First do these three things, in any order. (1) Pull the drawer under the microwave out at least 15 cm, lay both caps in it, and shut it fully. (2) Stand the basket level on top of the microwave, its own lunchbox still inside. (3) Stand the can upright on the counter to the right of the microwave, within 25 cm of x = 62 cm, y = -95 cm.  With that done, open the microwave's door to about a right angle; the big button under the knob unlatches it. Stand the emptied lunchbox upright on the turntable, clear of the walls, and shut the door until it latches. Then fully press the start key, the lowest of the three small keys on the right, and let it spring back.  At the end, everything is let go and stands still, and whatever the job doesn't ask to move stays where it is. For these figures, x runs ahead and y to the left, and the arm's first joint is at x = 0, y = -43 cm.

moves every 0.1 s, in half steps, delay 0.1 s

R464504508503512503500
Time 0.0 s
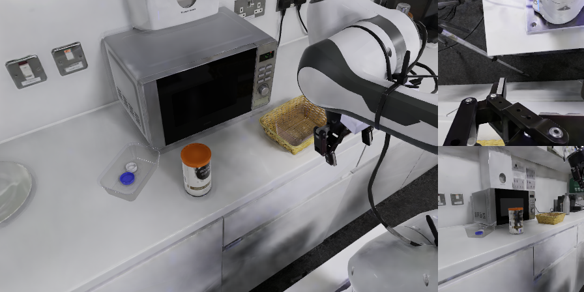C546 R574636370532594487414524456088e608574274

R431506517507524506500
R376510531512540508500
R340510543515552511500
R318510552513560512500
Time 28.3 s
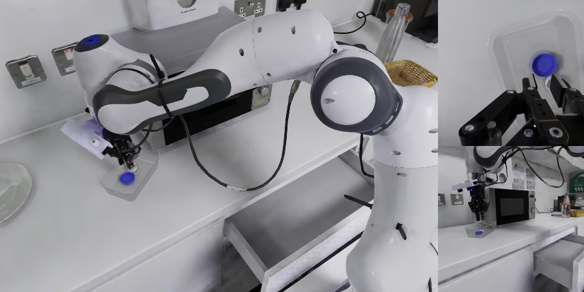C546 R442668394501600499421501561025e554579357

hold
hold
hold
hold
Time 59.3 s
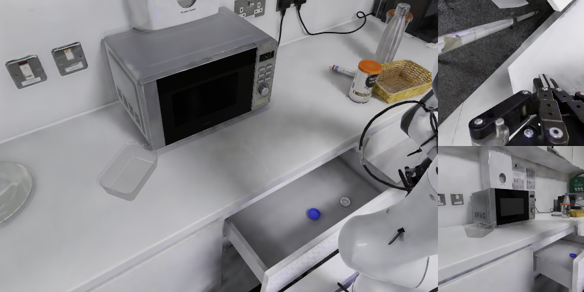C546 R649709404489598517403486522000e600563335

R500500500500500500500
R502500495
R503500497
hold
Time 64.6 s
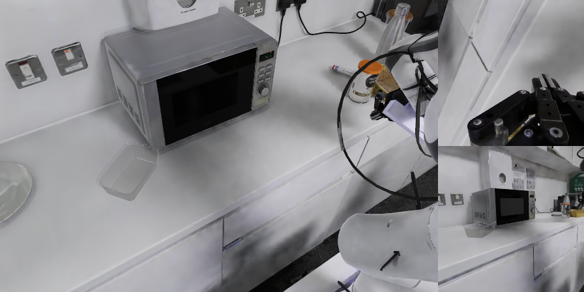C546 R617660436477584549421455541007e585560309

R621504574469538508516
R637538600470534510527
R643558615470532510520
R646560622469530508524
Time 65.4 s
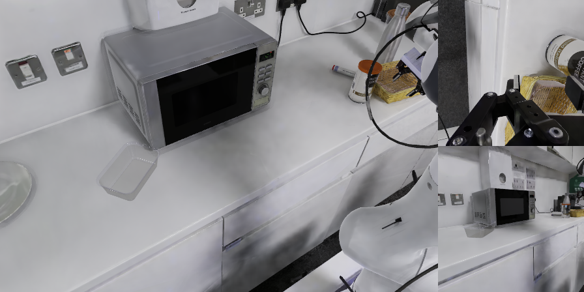C546 R646658465486591538442461572058e600564340

R651540612473530507514
R633536593476526503519
R617534576477522501510
R584528542480514499506
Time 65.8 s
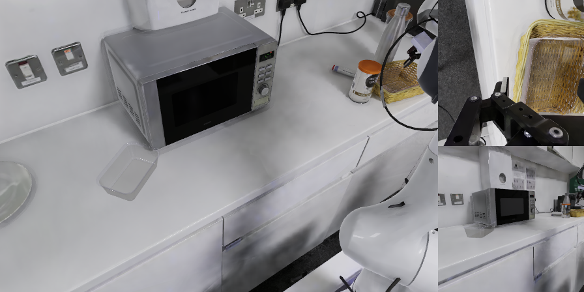C546 R663661483486594532455465582081e612577360

R558520515484510498500
R541514494488506496500
R533510480488504496500
R528508474488502496500
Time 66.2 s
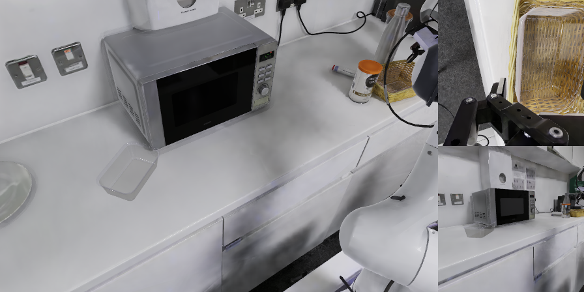C546 R670663492487594530460467586087e617586369

R527510470488502496500
R522510474492502497500
R515508483495502498500
R505506491
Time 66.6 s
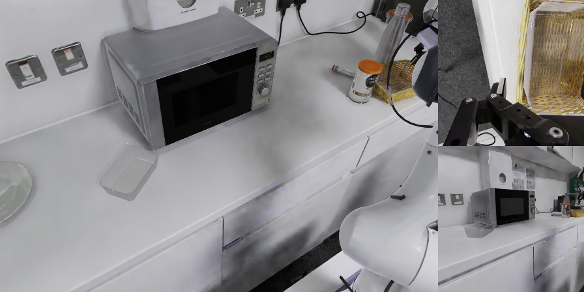C546 R673664489488596526460471587087e618587370

R500504496
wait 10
R491518504500504500500
R487536510500506500500
R487560510500506500500
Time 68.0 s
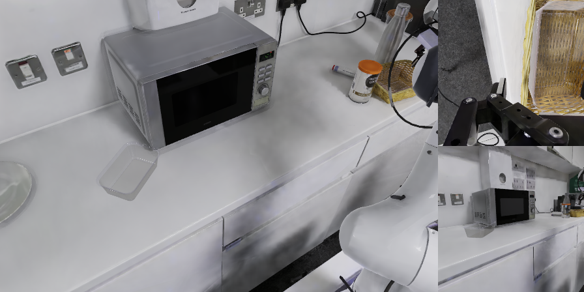C546 R674664488488596525461473588087e618587370

R490578513502506499500
R493582509
R497578508
R496550506504502500460
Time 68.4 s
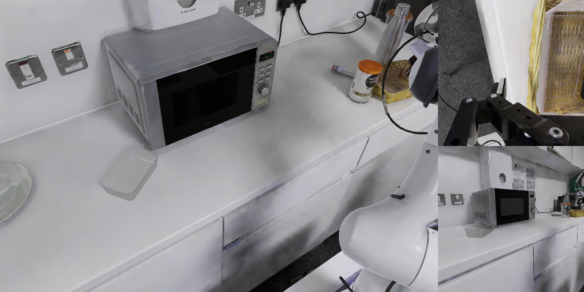C546 R673675489489596524463474589087e618589372

R497526508504502500460
R497506508504500500460
R497498508504500500460
R497496508504500500460
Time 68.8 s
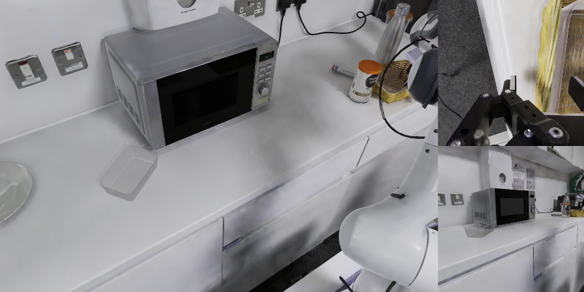C546 R673681488490597523463474589060e619591373

R497496508504500500460
R494498507504500500460
R495498504503500501464
R496500500503500501474
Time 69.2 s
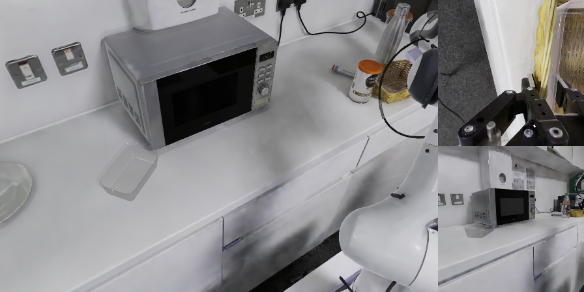C546 R673680490490596525464473589021e618591373

R498500496500500500483
R498500496500498500486
R498500496500498500486
R498500496500498500486
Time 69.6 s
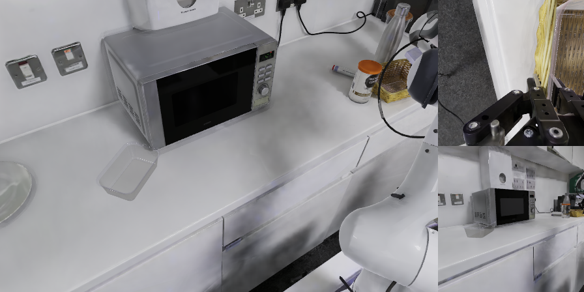C546 R672680490489596526464472589014e618591373

R500500496
R500500496
R500500496
R500500496
R511468495
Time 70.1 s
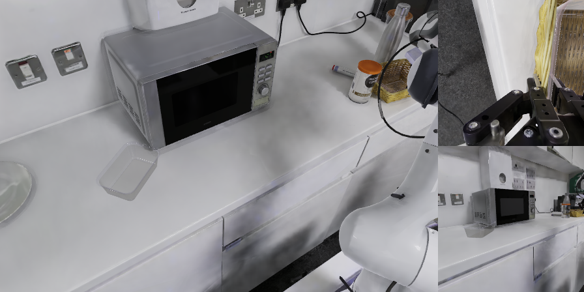C546 R672680490489596526463472589014e618591373

R524436495
R535410495
R542390496
R534414499
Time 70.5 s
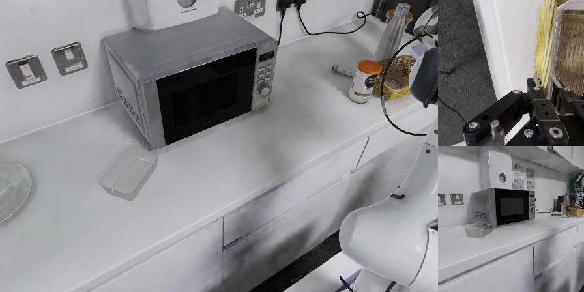C546 R673676489489596526463472589014e618589372

R525448503
R515478505
R511494506
R511496506
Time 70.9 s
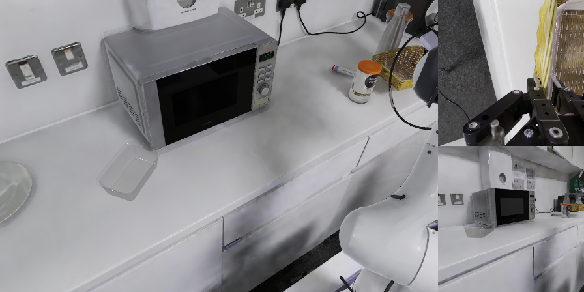C546 R676666488489596527463471588014e619588370

R511496506
R514494507
R515494509
R512494508
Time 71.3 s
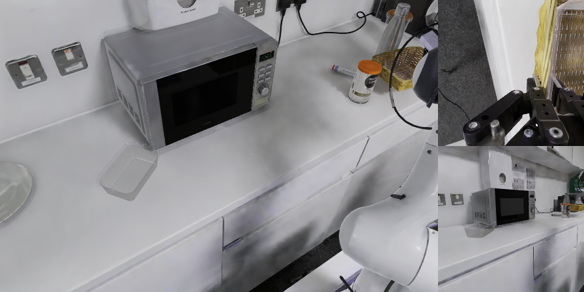C546 R677666488488596526463472588014e619589371

R507494508
R504496505
hold
hold
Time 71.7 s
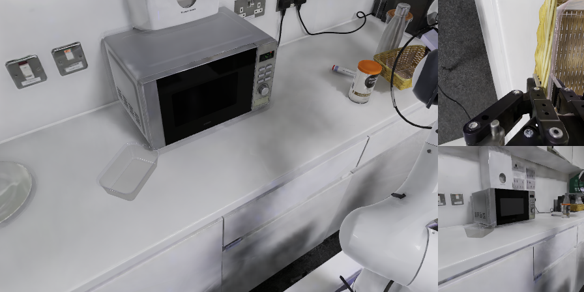C546 R678665489489596526463472589014e620590371

hold
hold
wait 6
R498466494
R501432491
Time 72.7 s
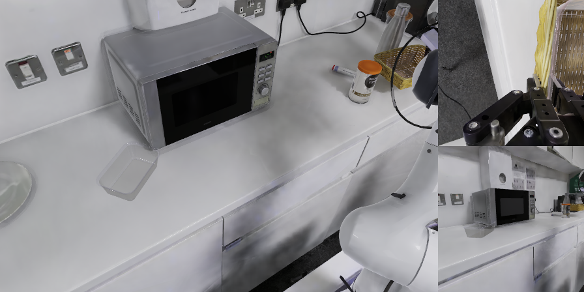C546 R678665489489596525463472589014e620590371

R501376487
R503334481500498500490
R479318470502496499490
R456320462502494499490
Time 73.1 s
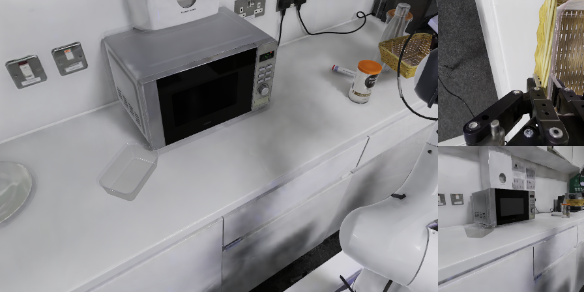C546 R678649488489596525463473589014e619588370

R413352451500494500490
R378382444500492500490
R345412437500490500490
R326434428498490501490
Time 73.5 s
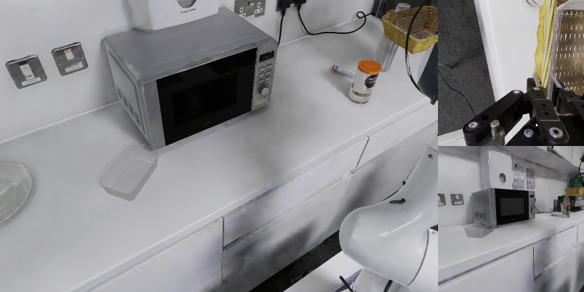C546 R668626483488596526460472587014e614580363

R319444416498490501490
R321446410500490500490
R324448407500490500490
R327450408502492499490
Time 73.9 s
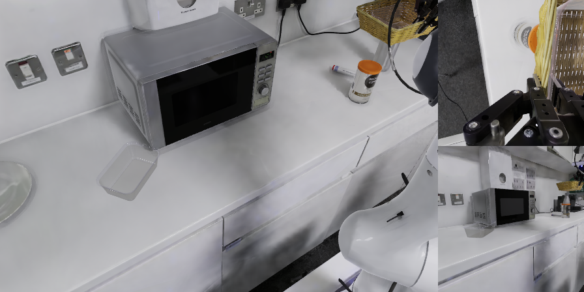C546 R642614475486596524455472585014e603569350

R327456413502492499490
R326464417501494497490
R324474422501494497490
R324480429
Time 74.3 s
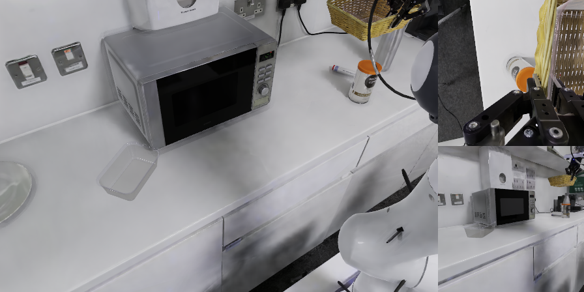C546 R615606465485596523451473583014e593562335

R323490436
R325496441504498498490
R324504448
R327510456
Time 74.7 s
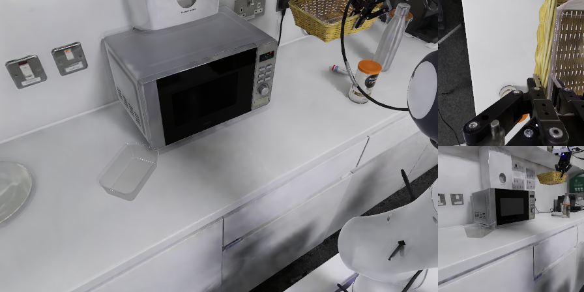C546 R587602456485597521449474582014e586560324

R326514460
R328516464
R329516468
R328514470
